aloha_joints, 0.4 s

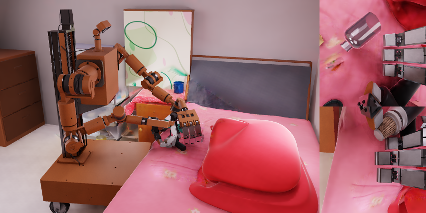R joints 90 -94 -116 -105 -53 33 25, 416 -176 34, -19 -19 -96, -63 77 -3, 18, tips -139 -53 129, -137 -96 123, -91 -103 116, -71 -129 105. L joints -138 -104 -55 20 -116 -49 -62, 528 -89 28, -9 24 -97, 86 -47 -19, 35, tips -131 64 126, -131 103 125, -107 130 125, -83 154 113. Camera 570 -1773 860, -10 93 -34, 99 11 0
[-2.404, -1.810, -0.958, 0.355, -2.023, -0.855, -1.079, 0.29, -0.131, 0.064, 0.126, -0.131, 0.103, 0.125, -0.107, 0.130, 0.125, -0.083, 0.154, 0.113, 1.563, -1.646, -2.024, -1.841, -0.921, 0.585, 0.436, 0.16, -0.139, -0.053, 0.129, -0.137, -0.096, 0.123, -0.091, -0.103, 0.116, -0.071, -0.129, 0.105]

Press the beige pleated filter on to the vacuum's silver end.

[-2.404, -1.810, -0.958, 0.355, -2.023, -0.855, -1.079, 0.29, -0.131, 0.064, 0.126, -0.131, 0.103, 0.125, -0.107, 0.130, 0.125, -0.083, 0.154, 0.113, 1.591, -1.636, -2.045, -1.830, -0.917, 0.609, 0.451, 0.15, -0.138, -0.053, 0.130, -0.137, -0.096, 0.123, -0.091, -0.103, 0.116, -0.071, -0.130, 0.105]
